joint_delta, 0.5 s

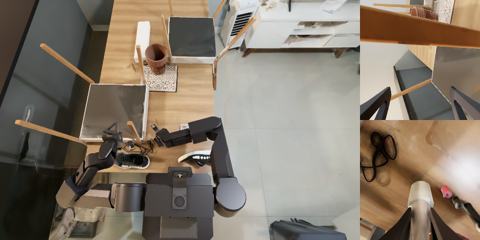R joints -69 -3 104 -96 -88 -62 67, 321 103 99, 1 3 -100, 64 -77 -2, 23. L joints 2 -63 31 142 40 -50 -68, 311 310 404, 92 -7 -38, -38 -6 -92, 73. Camera 50 6 1293, 33 -1 -94, 1 -100 1

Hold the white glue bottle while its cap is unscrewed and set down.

R456569435378493453505495 L362670663506563378559479
